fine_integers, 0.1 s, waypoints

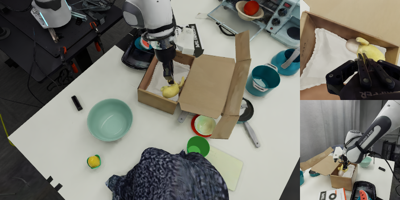R 716 14 93, 37 -10 -92, 51 -81 29, 7. Camera 925 -379 790, -28 35 -89, 78 63 0
71615,1376,9271,27610,8558,4785,726

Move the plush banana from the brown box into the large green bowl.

69759,868,13984,27610,8561,4718,0
